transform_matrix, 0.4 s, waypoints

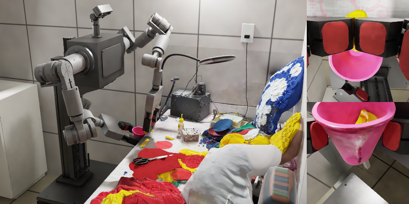R 196 121 -54, 52 68 -51, 67 -70 -25, 56. L 260 118 -8, -16 2 -99, -2 -100 -2, 0. Camera 939 -1679 890, -32 88 -34, 94 34 0
right matrix: 0.531 0.669 0.519 0.196 0.213 -0.699 0.683 0.121 0.820 -0.253 -0.513 -0.054; gripper: 0.056
left matrix: 0.987 -0.017 -0.161 0.260 -0.014 -1.000 0.019 0.118 -0.161 -0.017 -0.987 -0.008; gripper: 0.000

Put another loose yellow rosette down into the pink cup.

right gripper: 0.045
left matrix: 0.987 -0.016 -0.161 0.238 -0.014 -1.000 0.018 0.118 -0.161 -0.016 -0.987 -0.009
